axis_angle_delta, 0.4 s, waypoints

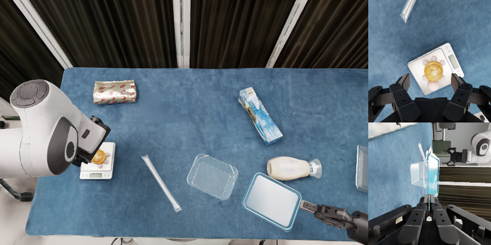R 250 -353 111, 41 89 -17, 8 15 99, 2. L 421 240 110, -1 -3 -100, -89 46 -1, 68. Camera 181 -35 855, 39 1 -92, -1 -100 -2

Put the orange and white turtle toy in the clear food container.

right position: 0.0 0.0 0.0; gripper: 0.0
left position: -0.1 1.1 -1.5; rotation: 0.79 -0.25 -0.57 1.7; gripper: 6.8
